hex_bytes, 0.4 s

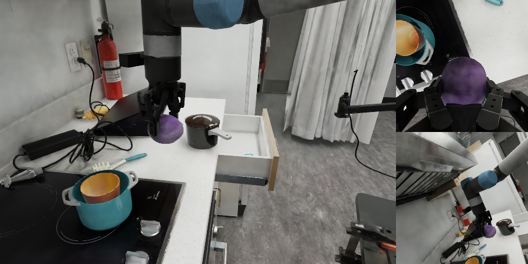R -76 245 514, -3 100 -6, 51 6 86, 58. Camera 614, 0 45 89, 100 0 0

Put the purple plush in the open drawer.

899DDF8137D88166E0CAC
